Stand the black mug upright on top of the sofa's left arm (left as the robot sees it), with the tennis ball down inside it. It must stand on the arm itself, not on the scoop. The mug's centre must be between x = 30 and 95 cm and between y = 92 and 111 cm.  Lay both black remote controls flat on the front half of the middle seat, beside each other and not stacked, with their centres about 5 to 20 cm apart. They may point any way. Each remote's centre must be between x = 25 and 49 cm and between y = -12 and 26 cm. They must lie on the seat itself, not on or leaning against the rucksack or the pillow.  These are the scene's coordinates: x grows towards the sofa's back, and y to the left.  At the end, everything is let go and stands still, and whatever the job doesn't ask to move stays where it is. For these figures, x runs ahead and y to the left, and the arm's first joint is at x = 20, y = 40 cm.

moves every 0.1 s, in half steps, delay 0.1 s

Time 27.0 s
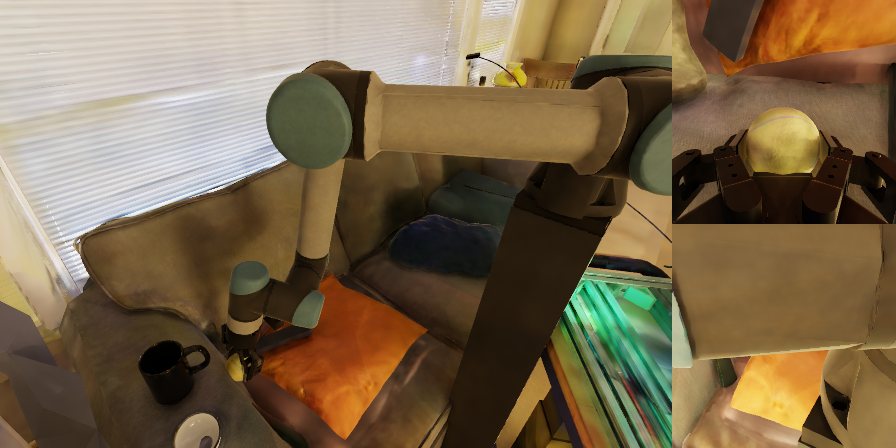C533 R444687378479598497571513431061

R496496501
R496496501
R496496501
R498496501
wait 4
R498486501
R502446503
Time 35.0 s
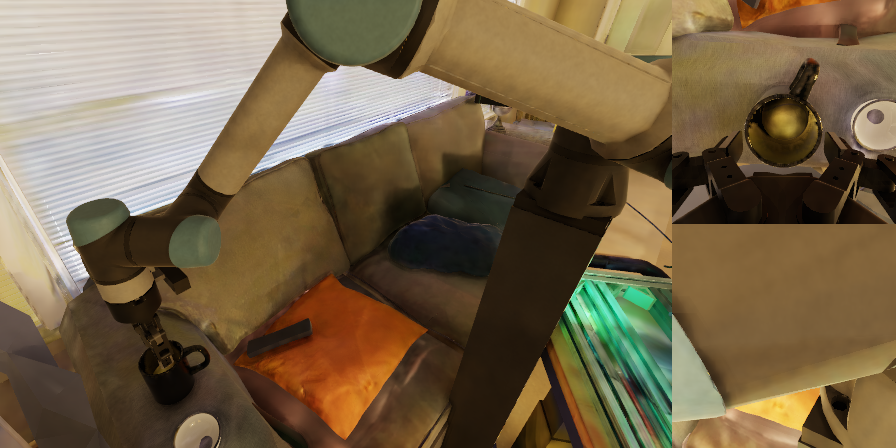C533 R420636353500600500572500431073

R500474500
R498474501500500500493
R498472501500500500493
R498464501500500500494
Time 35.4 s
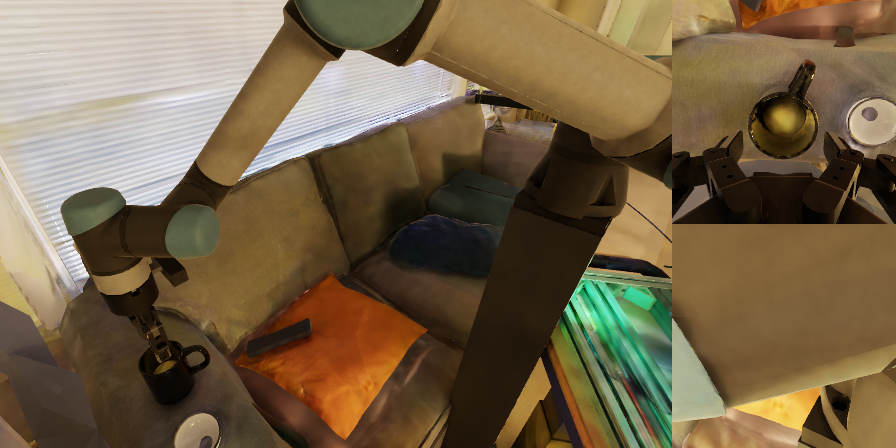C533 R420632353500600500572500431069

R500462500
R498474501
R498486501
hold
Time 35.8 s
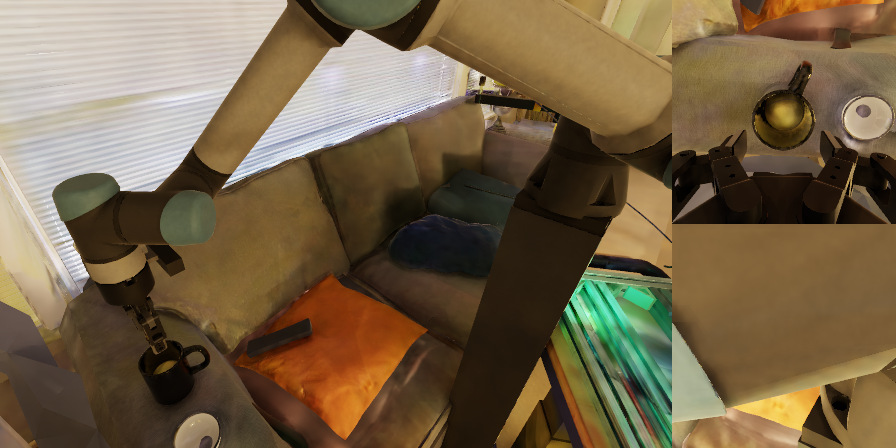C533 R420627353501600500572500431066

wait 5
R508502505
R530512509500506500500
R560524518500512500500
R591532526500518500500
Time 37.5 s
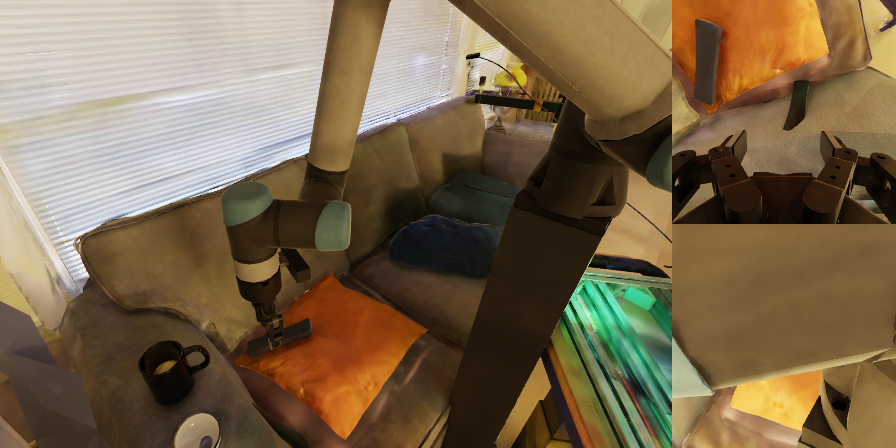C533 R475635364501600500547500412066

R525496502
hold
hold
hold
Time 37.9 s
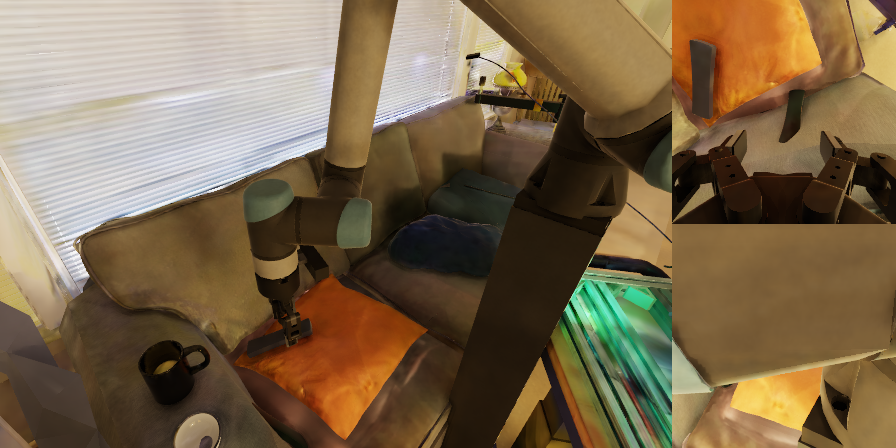C533 R478635364501600500546500411066

hold
R494510499498502504500
R481534496494504509500
R465572494490506514500
R455608494486508519500
R457638492480508525500
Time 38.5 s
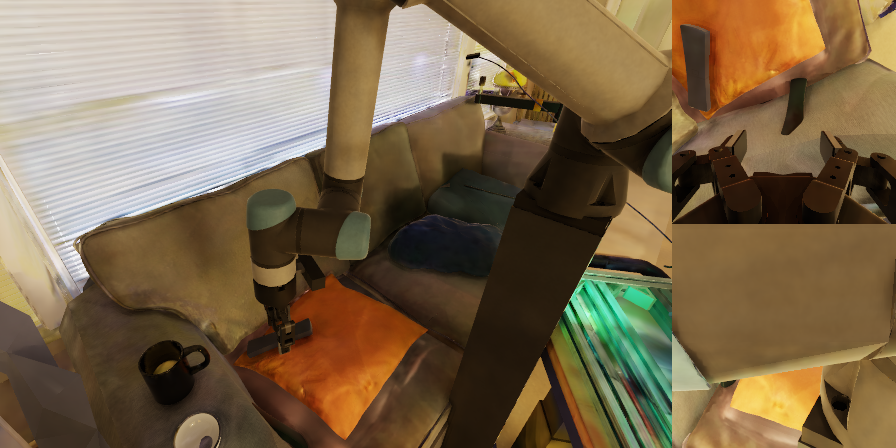C533 R474642363494600496543499410066

R466654489478510529500
R483660485478508531500
R503656483478508531500
R526646481479506530500
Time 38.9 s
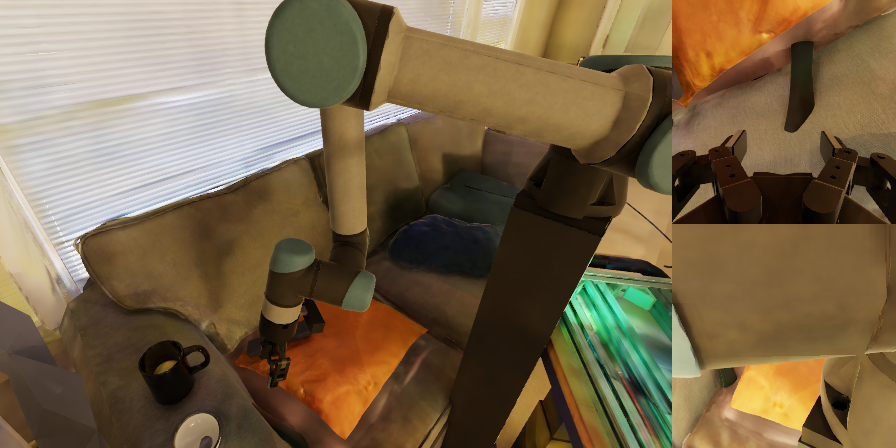C533 R467669361474595484539495408066

R541626478480506528500
R550602477484504523500
R549576480488502518500
R536550486492500510500
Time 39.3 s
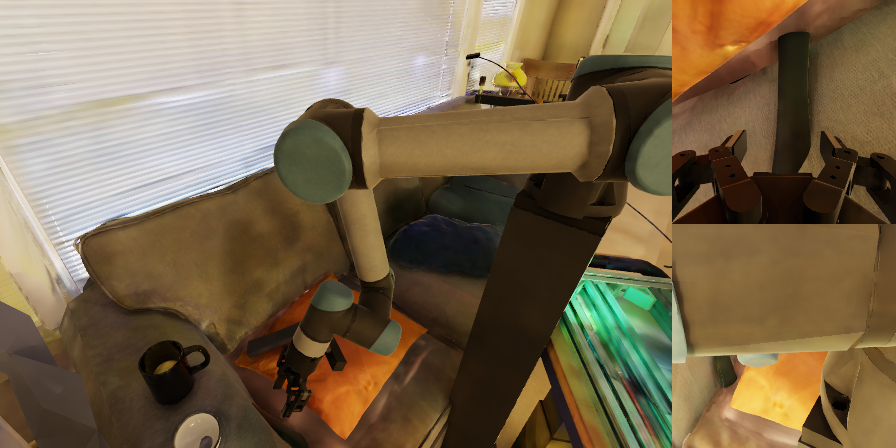C533 R473690358458587474537491408066

R521524491
R509510496
R506504498
R506504498
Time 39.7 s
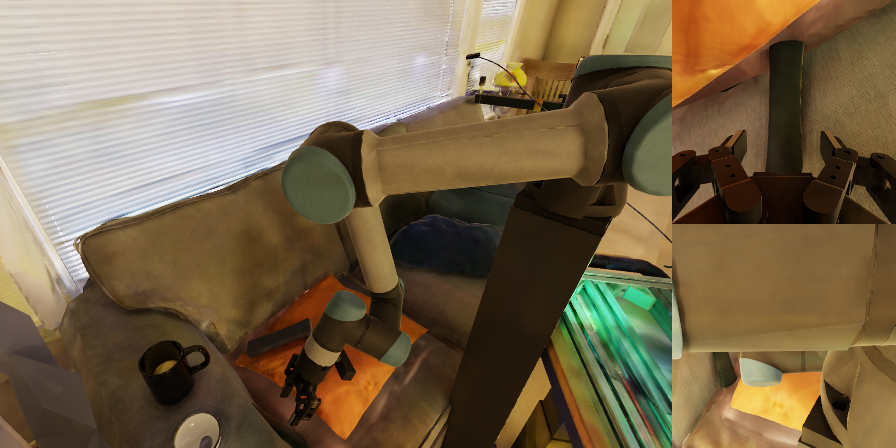C533 R476694357455585472537490408066

R506504498
R506504498
R504504499
R504502499
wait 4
R497504502496490501500
R494508506490480499500
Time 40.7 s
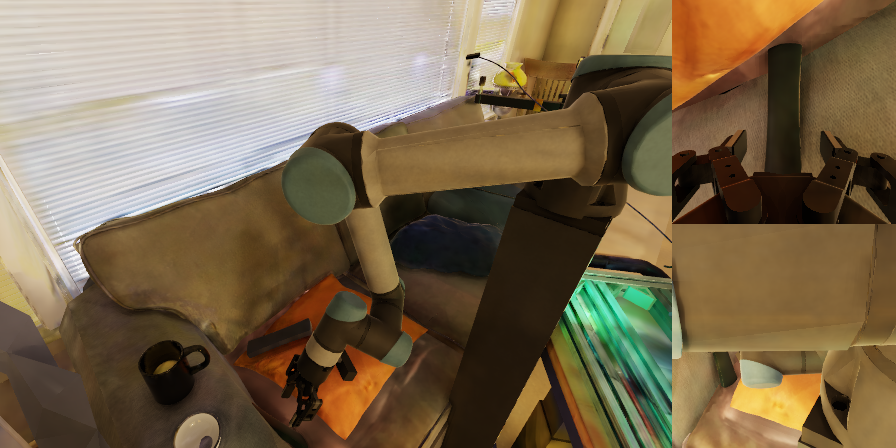C533 R477694357455585472538489408066

R492512505487476499500
R491516504487478499500
R486518497493486500500
R487522494497494499500
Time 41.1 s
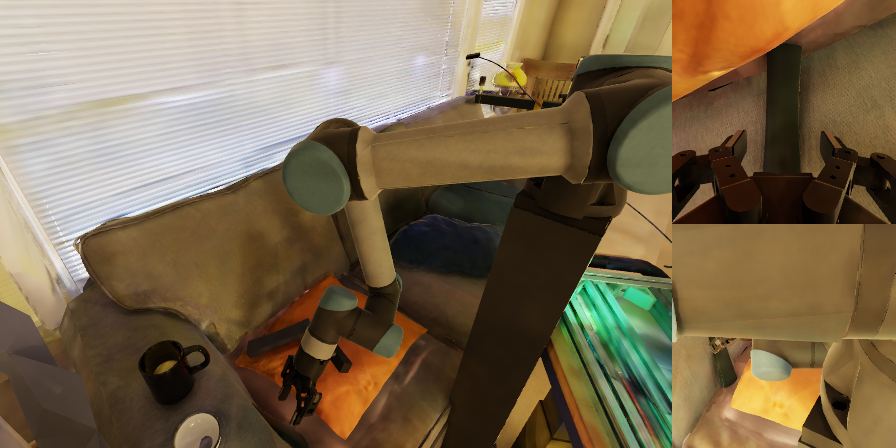C533 R475697357461582459551482416066

R488526489
R487528487
R487528484
R489528483
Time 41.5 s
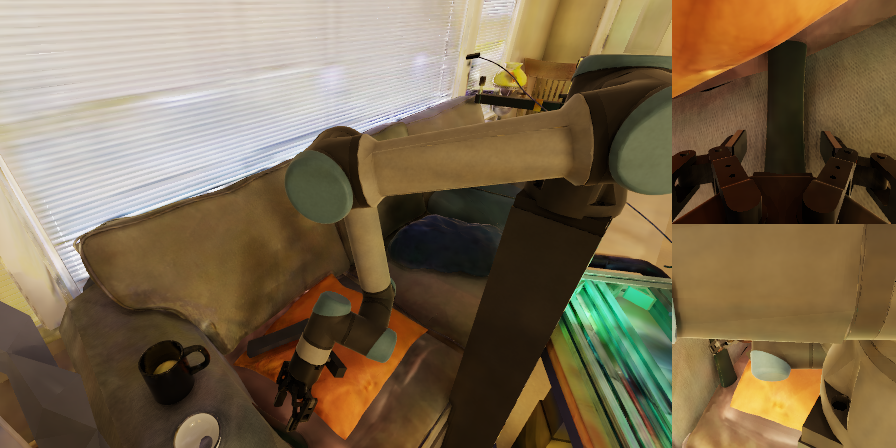C533 R473701356461582459551482416066

R493524486
R495518489
R496512493
R497510492
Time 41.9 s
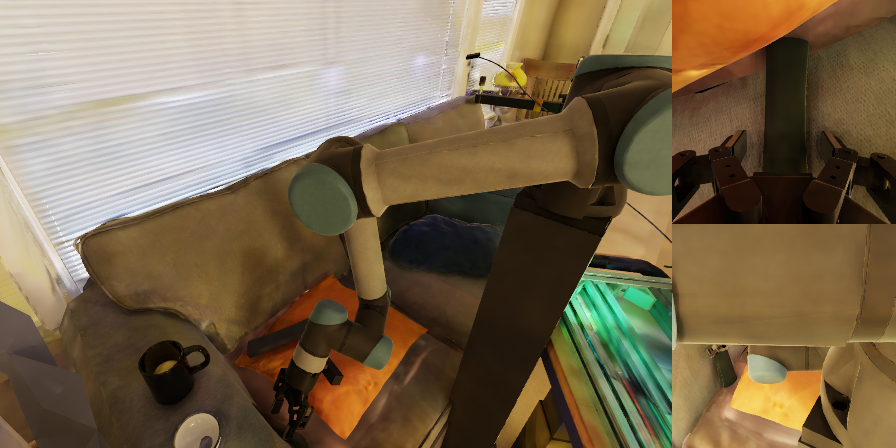C533 R471705354461582459551482416066

R498508494
R499506496
R501502497
R503500498
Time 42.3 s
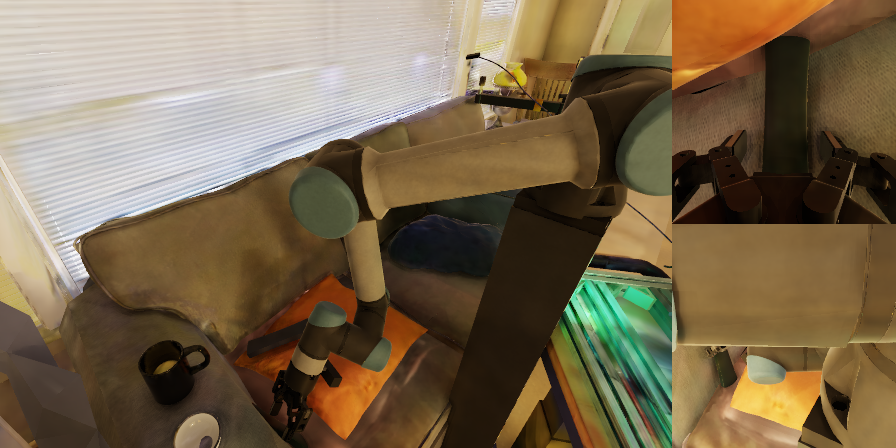C533 R470706353461582459551482416066

R503500498500500500460
R499498498500500500460
R499498498500500500460
R499500498500500500460
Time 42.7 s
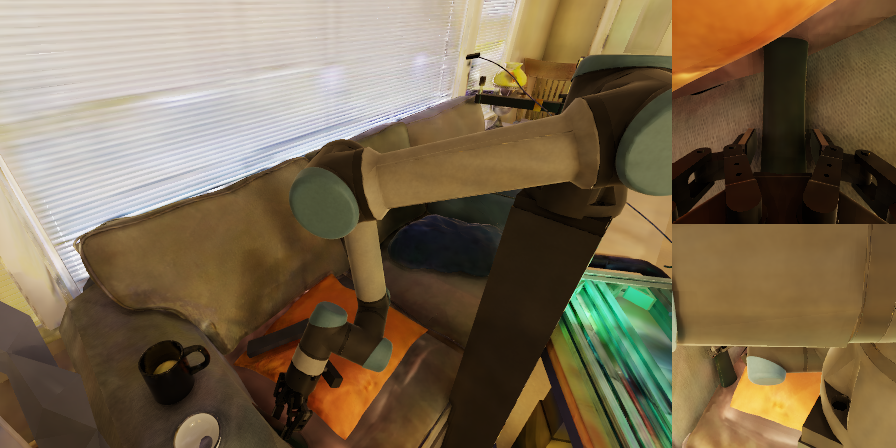C533 R471706353461582459551482416046

R497498499500500500460
R497498499500500500460
R500500500500500500460
R500500500
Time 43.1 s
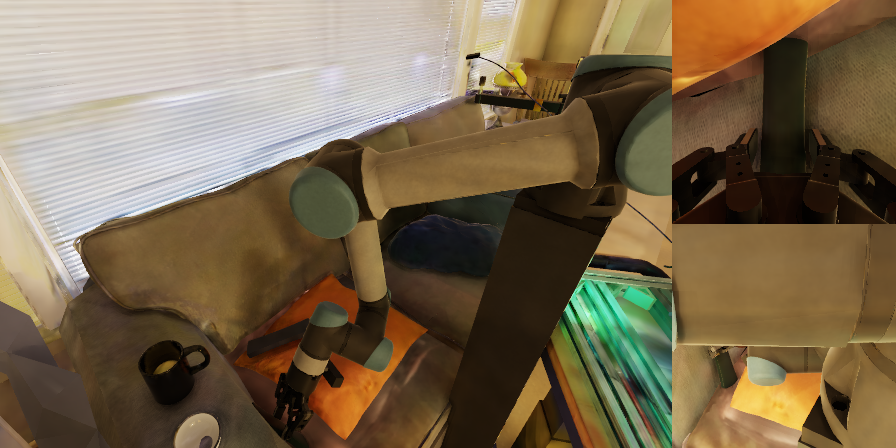C533 R471706353461582459551482416046

hold
hold
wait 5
R502492503498500508490
R504484507497500517490
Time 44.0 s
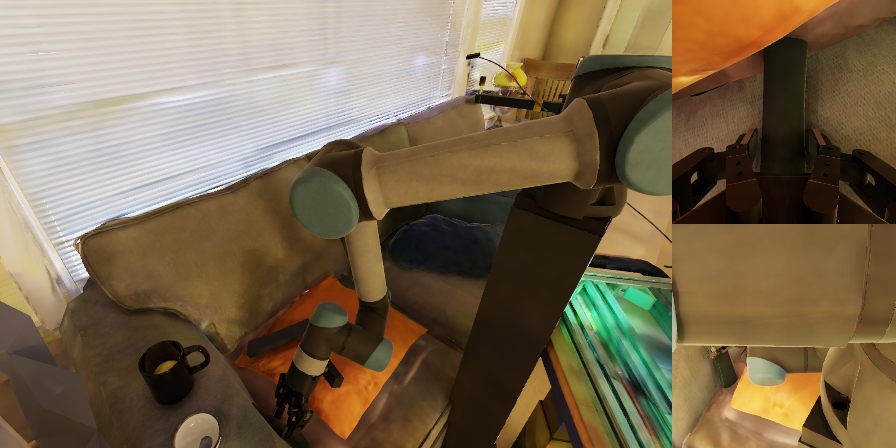C533 R471706353460582459551482416046

R507476510494500528490
R508474509494500530490
R509472511493500533490
R509470511493500533490
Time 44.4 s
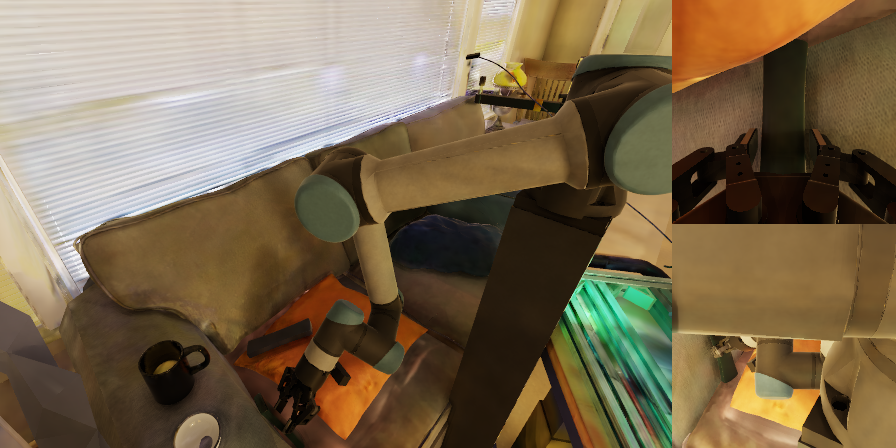C533 R472702355447573456553488416046

R509470511493500533490
R508470509493498533490
R506470506495498522490
R503470505498500511490
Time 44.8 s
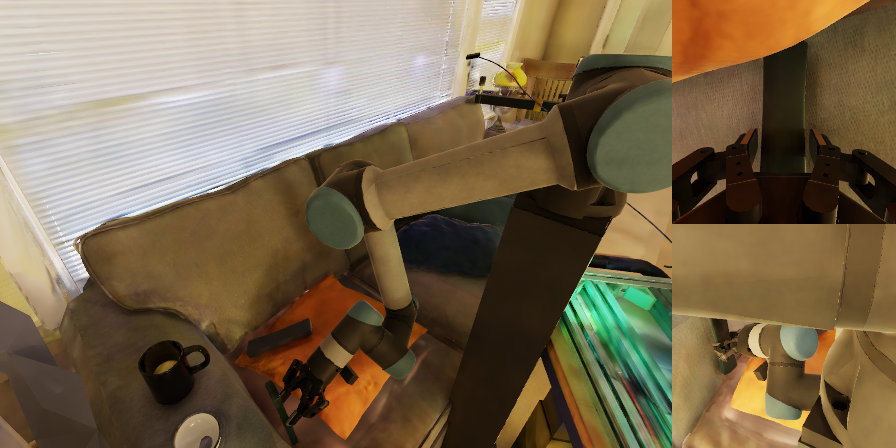C533 R474696357434558453555496417046

R501470502
R498468501
R497464502
R497464502
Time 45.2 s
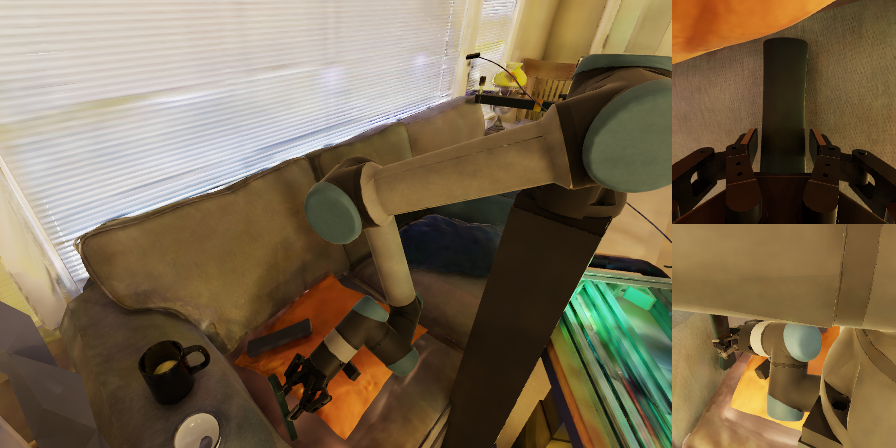C533 R475691357432556453555497417046

R494464502
R494464502
R494464502
R496464501
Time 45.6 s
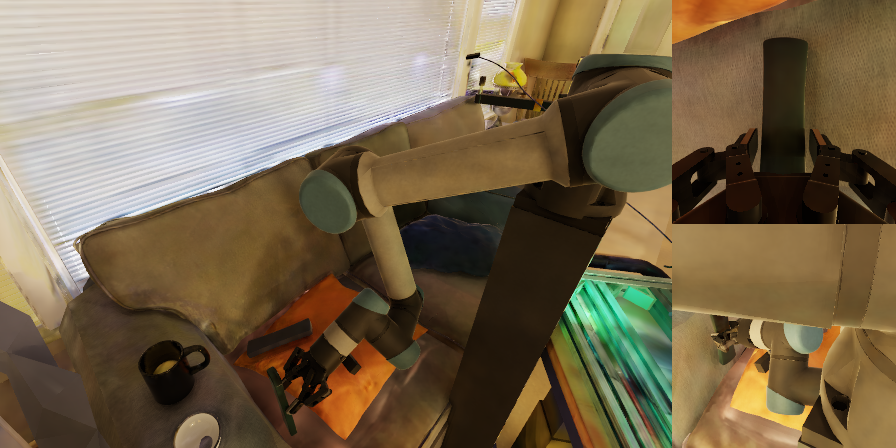C533 R475685357432557453555497417046

R496464501
R496462501
R496462501
R496462501
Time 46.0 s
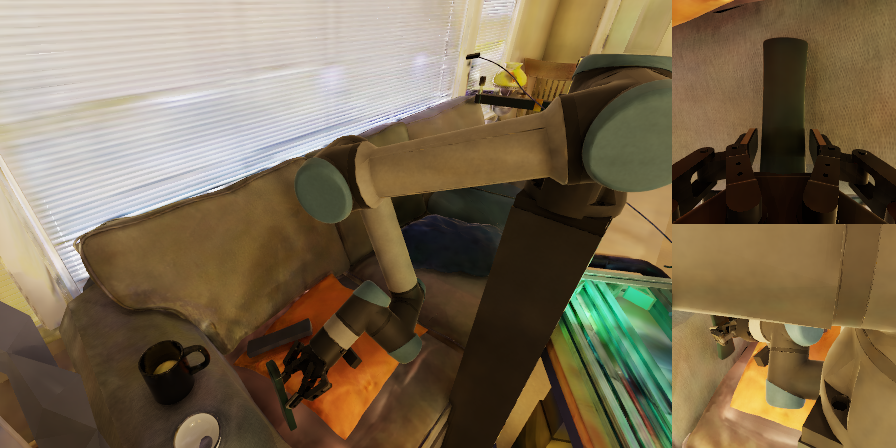C533 R475679357432557453555497417046

R496464501
R496464501
R494464502
R494462502
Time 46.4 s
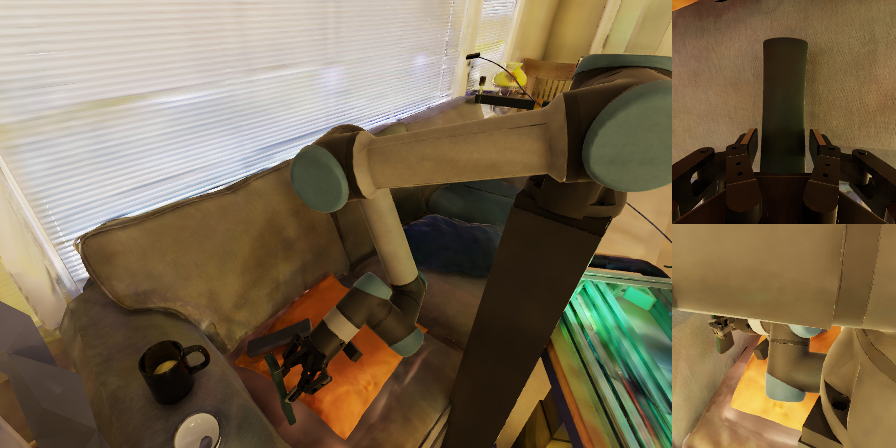C533 R475673357432557453555497417046

R496462501
R496462501
R496464501
R496464501
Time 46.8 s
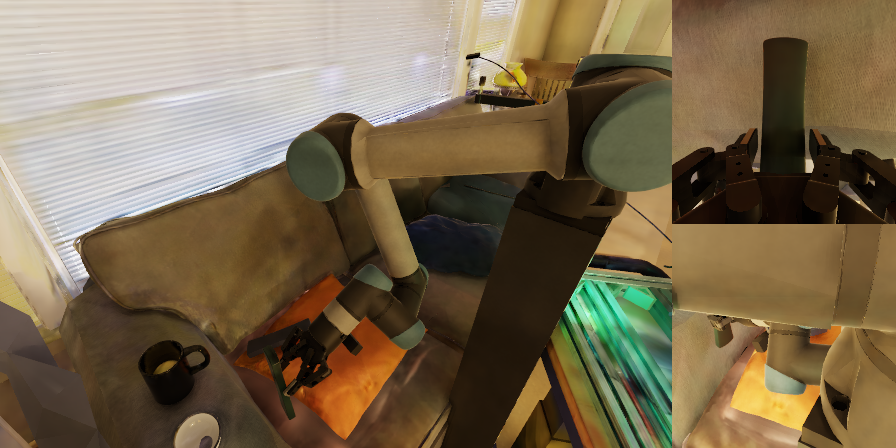C533 R475667357432557453555497417046

R496476501
R496486501
R496496501
R496496501
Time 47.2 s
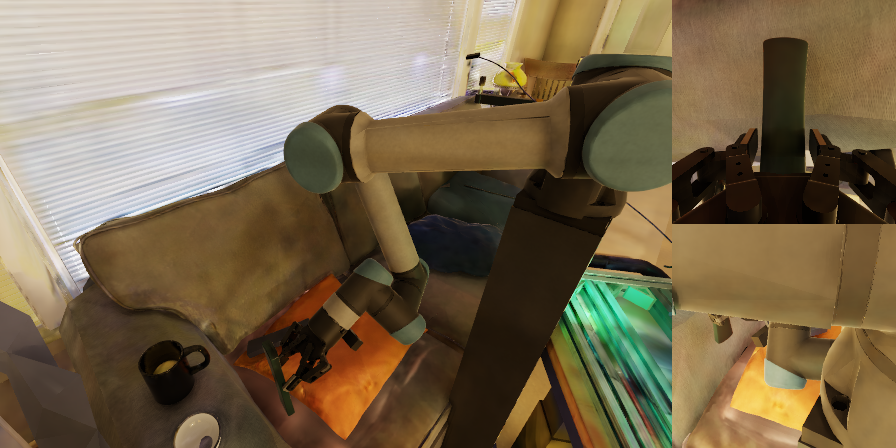C533 R475664357432556453555497417046

R496496501
R496496501
hold
hold
hold
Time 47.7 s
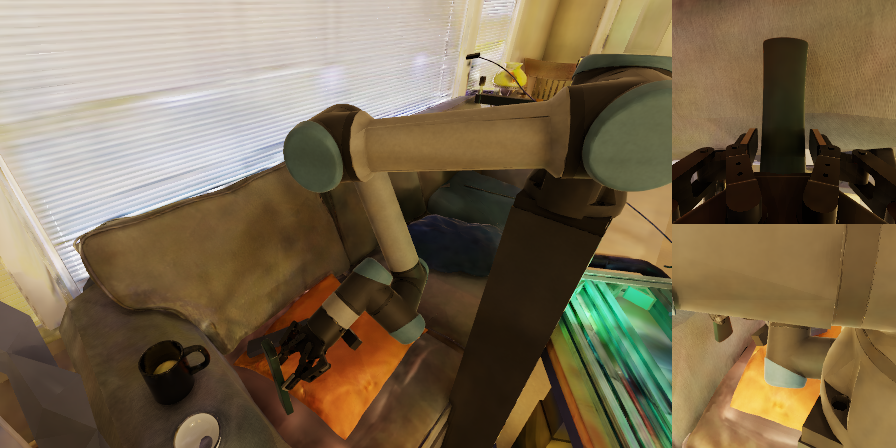C533 R474663357432556453555497417046

hold
R494496520501504494490
R484484582506520484490
R484466666512538471490
R506450732515554457490
R548438760515562447490
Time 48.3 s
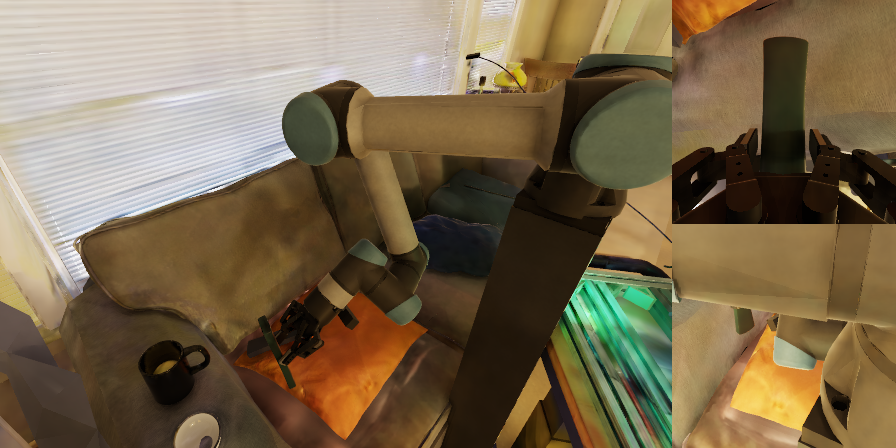C533 R472659376434567466541495409046

R593430748515562442490
R626428711513556446490
R628436655509544456490
R596456592505528471490
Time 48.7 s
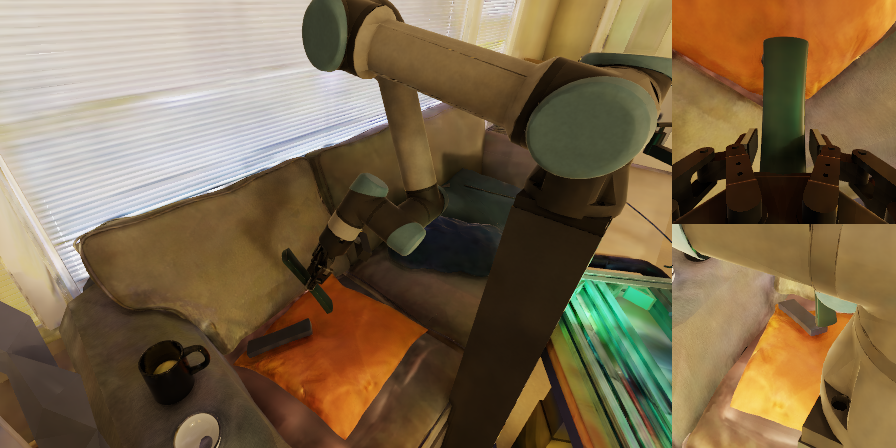C533 R492645422457590497500496400046

R545480540500512486490
R513496508
hold
hold
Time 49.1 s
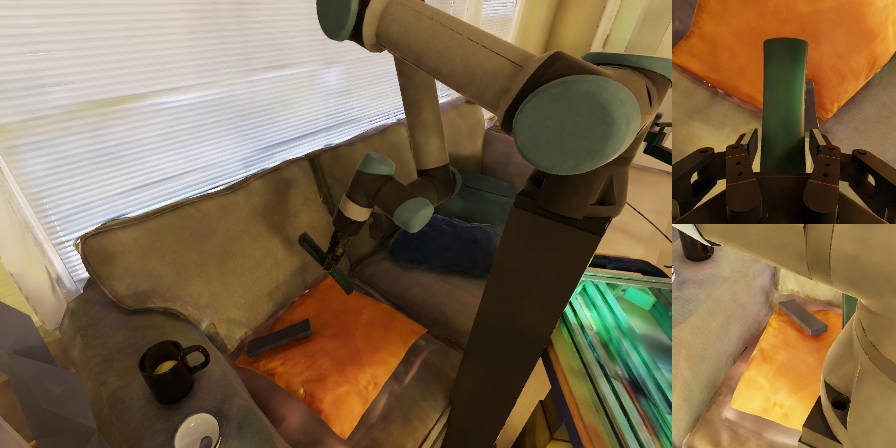C533 R498643426462593499495496400046

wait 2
R513516516502504496490
R542554554502514484490
R589608599502526467490
R644656633500538452490
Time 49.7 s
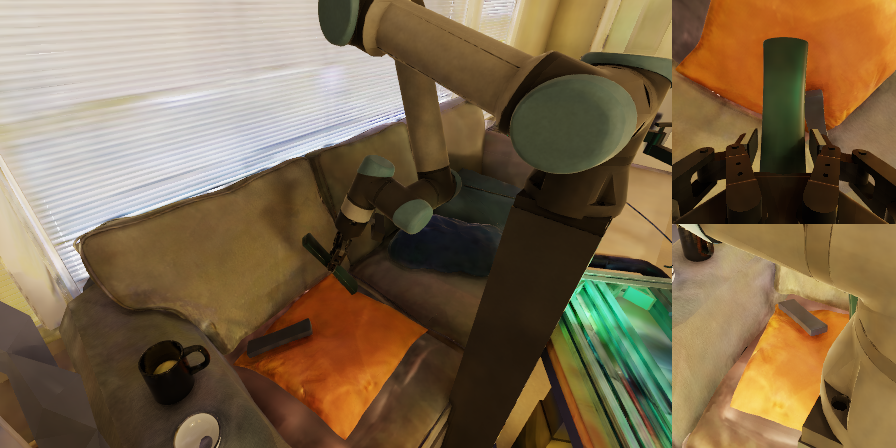C533 R502649432468595502489498401046

R698688638497544440490
R644626585495530460490
R665626566492530455490
R701636552488532448490
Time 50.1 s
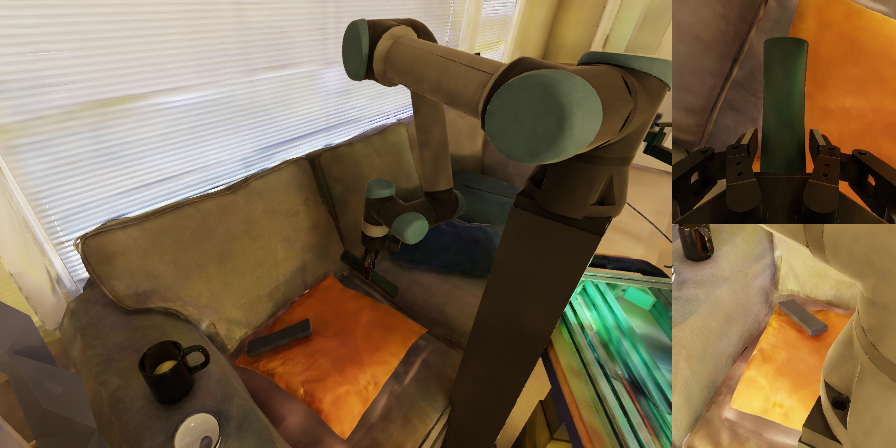C533 R531676453498600504467503406046

R676620543489528454490
R672602514486524457490
R680598494482524454490
R719614481477528446490
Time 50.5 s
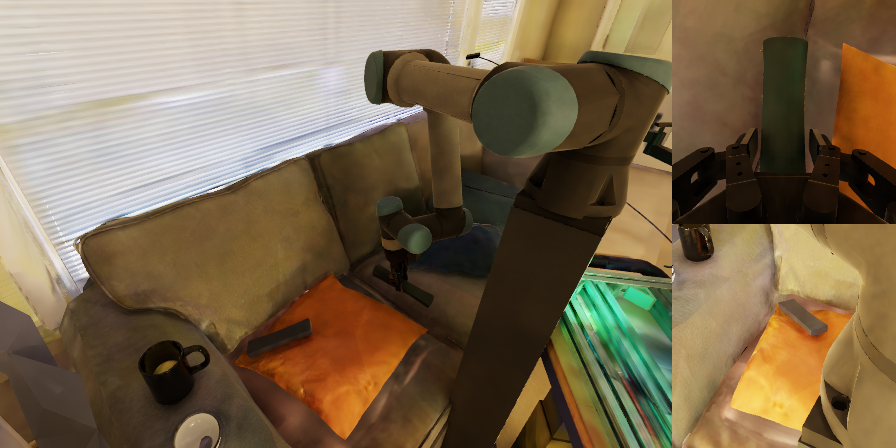C533 R569700460532594492451509414046

R664582466479520461490
R601550472485512477490
R544522483493506490490
R512506492
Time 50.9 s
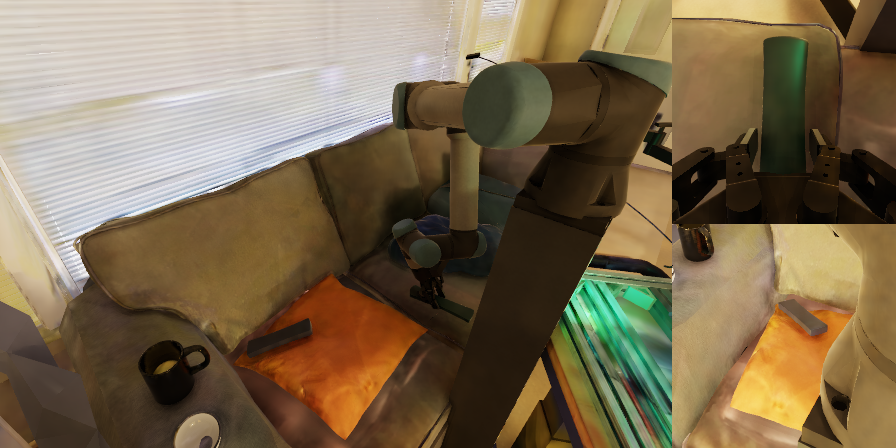C533 R591710457547586480445511417046

R503502493
R503504493
R503504493
R501502494
